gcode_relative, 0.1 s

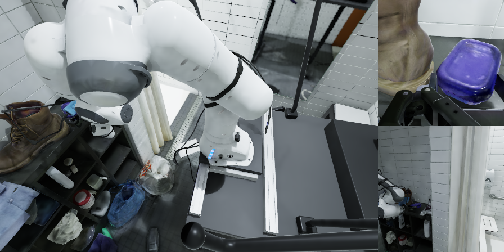R 637 -9 351, 91 -15 -38, -14 -99 3, 76. Camera 14 428 997, 14 -59 -80, -97 -23 0

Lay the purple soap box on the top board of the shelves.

G91 G1 X0.3 Y0.1 Z-3.1 A0.0 B0.0 C0.0 S36.4
